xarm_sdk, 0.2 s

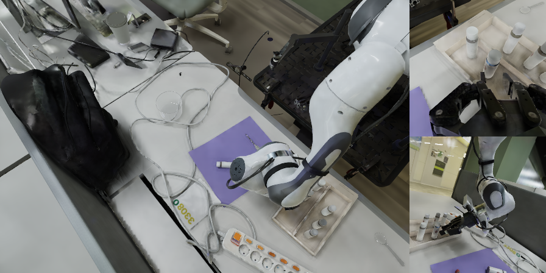R 431 127 53, -52 50 -69, 67 75 4, 36. Camera 835 95 983, -29 -35 -89, -75 66 -1
arm.set_servo_cartesian([431.1, 126.5, 52.5, 177.0, -46.2, 140.4])
arm.set_gripper_position(348)

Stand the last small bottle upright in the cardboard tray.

arm.set_servo_cartesian([448.2, 93.1, 103.2, 178.8, -45.2, 139.4])
arm.set_gripper_position(346)
